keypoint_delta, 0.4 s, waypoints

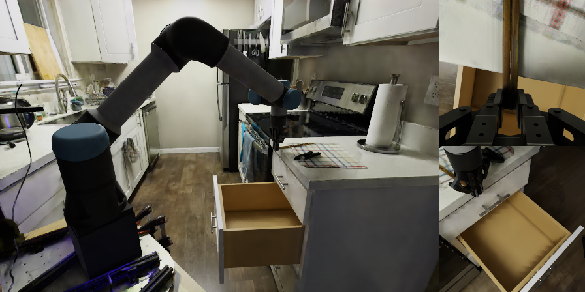R 269 356 966, -1 100 0, 23 0 -97, 12. Camera 373, 0 34 94, 100 1 0

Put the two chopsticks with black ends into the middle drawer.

R500468500504500489498500512
